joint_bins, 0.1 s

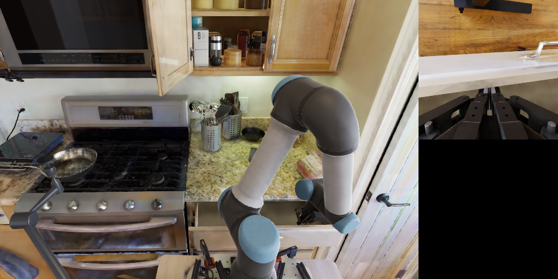R joints -252 -67 138 -148 -79 107, 276 -270 -57, 11 26 -96, 0 97 26, 1. Camera -446 150 820, 86 -1 -52, -1 -100 0

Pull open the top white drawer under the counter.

125 127 130 128 125 125 0
